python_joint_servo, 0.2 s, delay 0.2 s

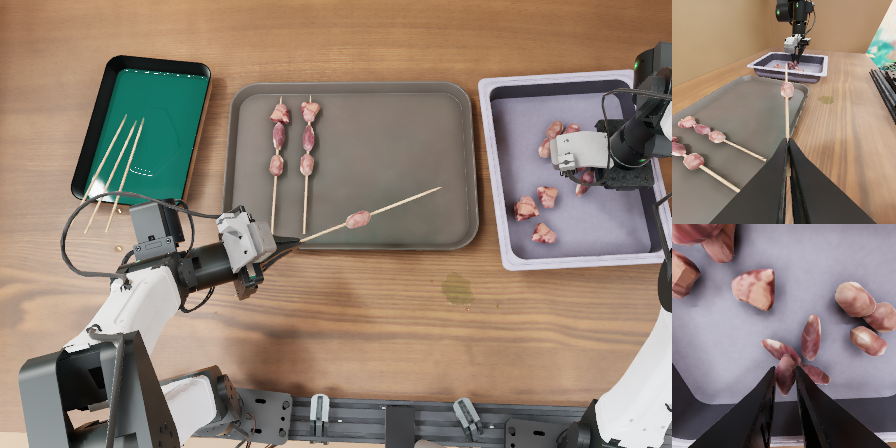R joints -5 124 94 -59 -1 -102, 411 -284 41, 1 3 -100, 99 12 1, 21. L joints 21 78 22 -16 69 71, 236 171 102, 43 -84 -33, -89 -46 0, 3. Camera 32 53 880, 29 7 -95, 11 -99 -4
right.servo_j([-0.090, 2.168, 1.636, -1.034, -0.015, -1.784])
right.gripper.move(0.021)
left.servo_j([0.366, 1.365, 0.385, -0.287, 1.202, 1.247])
left.gripper.move(0.003)

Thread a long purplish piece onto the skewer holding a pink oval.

right.servo_j([-0.075, 2.120, 1.729, -1.140, -0.012, -1.832])
right.gripper.move(0.010)
left.gripper.move(0.000)
